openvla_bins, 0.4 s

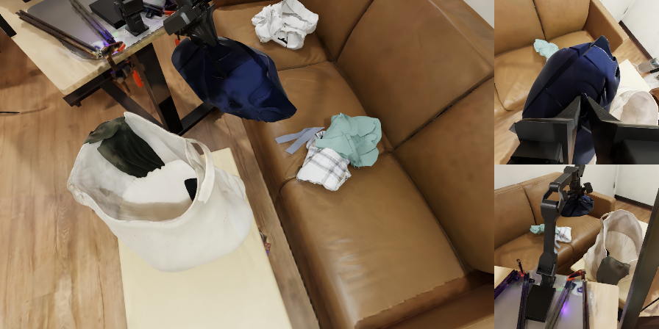R -79 -289 618, 49 68 55, -29 72 -63, 7. Camera 995, 1 -45 -89

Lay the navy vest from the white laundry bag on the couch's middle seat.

191 115 191 140 131 127 0
